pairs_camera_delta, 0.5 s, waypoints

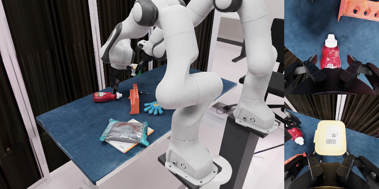R -17 -157 1464, -42 66 62, 45 -44 77, 65. L -180 -29 1388, -24 87 43, 23 48 -85, 85. Camera 735, 0 -87 -50

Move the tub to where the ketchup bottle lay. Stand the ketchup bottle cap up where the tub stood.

R: position x=+0 y=+0 z=+0 grip=-40 | L: position x=-7 y=+30 z=+20 rotation rx=+0.2 ry=+0.2 rz=+0.3 grip=+1
